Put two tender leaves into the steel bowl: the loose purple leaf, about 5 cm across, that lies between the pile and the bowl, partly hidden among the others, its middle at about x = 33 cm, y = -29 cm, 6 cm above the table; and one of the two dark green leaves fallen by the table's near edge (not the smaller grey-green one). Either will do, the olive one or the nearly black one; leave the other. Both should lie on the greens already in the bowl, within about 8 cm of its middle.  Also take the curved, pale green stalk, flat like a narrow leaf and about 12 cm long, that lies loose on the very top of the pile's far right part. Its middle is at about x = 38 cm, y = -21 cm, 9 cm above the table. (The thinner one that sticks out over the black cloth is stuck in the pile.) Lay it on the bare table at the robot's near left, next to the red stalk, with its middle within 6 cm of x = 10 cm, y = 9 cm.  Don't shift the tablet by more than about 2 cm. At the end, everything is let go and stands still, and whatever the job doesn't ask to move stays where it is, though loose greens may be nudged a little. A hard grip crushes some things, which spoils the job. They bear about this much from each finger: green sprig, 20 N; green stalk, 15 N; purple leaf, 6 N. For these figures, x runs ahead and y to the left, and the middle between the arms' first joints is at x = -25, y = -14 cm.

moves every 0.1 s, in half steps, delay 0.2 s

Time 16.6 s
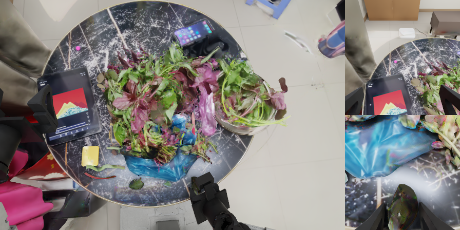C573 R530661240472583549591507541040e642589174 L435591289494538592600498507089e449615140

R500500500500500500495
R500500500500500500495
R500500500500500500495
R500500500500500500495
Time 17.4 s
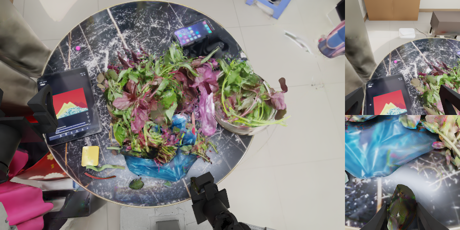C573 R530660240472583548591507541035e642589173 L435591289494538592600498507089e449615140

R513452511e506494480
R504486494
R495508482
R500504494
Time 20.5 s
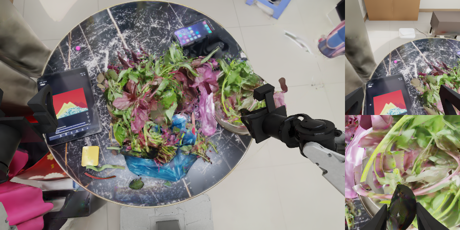C573 R566640292476587544590502544035e656570195 L435591289494538592600498507089e449615140

R514502525
R507512513
R509518511e503488516
R509514513e503486518
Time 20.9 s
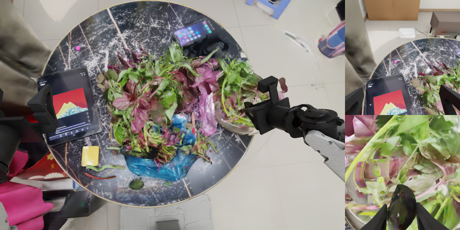C573 R570641298477586545590500545035e656568198 L435591289494538592600498507089e449615140

R509502519
R514498525
R511504517
R507508511
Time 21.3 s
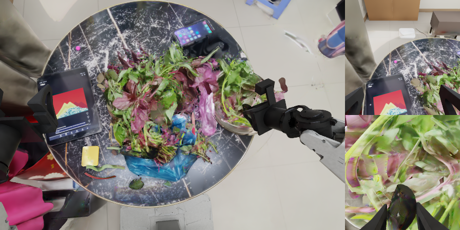C573 R571644299477587544589501545035e656568200 L435591289494538592600498507089e449615140

R503504508502500498514e501492512
R502500506502500498510e503490512
R500494506500500500505
R505490510
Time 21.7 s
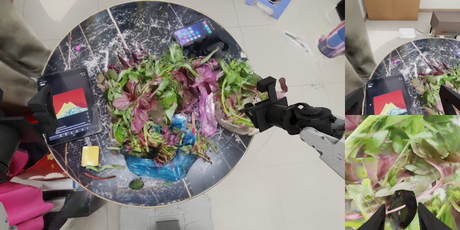C573 R572646300478587544589500545042e656567201 L435591289494538592600498507089e449615140

R504494506
hold
hold
hold
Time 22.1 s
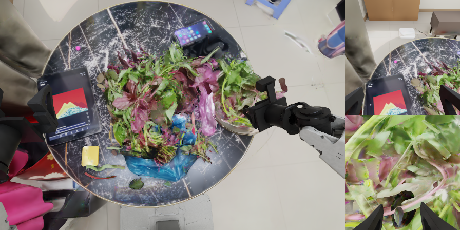C573 R572646301477587544589500545045e656567202 L435591289494538592600498507089e449615140

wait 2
R487466511498500500500
R474432520494502502500
R453430534489502507505
R443448542485500509505
R433478537477500510508e456518573
R429490535473502510506e454514581
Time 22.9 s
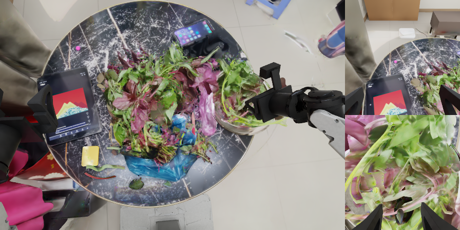C573 R571636304478589541590502543046e656566205 L435591289494538592600498507089e449615140

R433490541471502510509e451502590
R433478557473504510506e450486602
R446474548483502509500e468476582
R449484540483502507505e466472580
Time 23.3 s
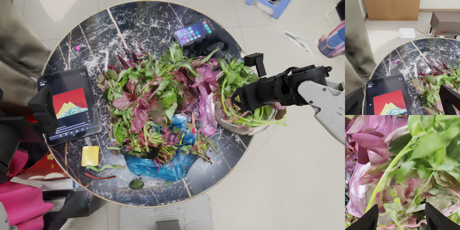C573 R561637307474593525590514541056e649569216 L435591289494538592600498507089e449615140

R453494536482502505505e466472576
R457496537484502505500e465474569
R465488531492500505500e476474552
R476494524
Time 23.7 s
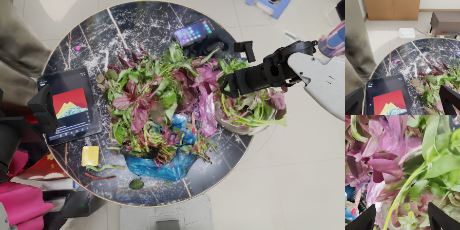C573 R552635313470594513590524536063e643565229 L435591289494538592600498507089e449615140

R481506513
R488518505498500500500e490484523
R486520501e492476527
R481508507496500502500
